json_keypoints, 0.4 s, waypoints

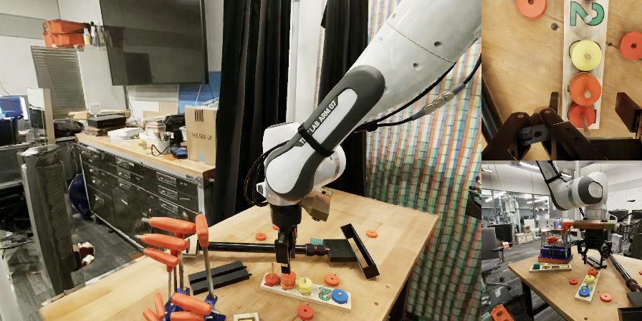R 461 -43 75, -10 -4 -99, -41 91 0, 57. Camera 132 450 497, 68 -68 -26, -71 -71 -1
{"arm": {"points": [472.5, -38.0, 194.2, 476.4, -78.0, 74.8, 444.8, -8.3, 74.9]}}

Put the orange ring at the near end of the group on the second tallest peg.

{"arm": {"points": [453.9, -146.6, 243.3, 463.2, -190.8, 123.9, 421.9, -113.8, 124.1]}}
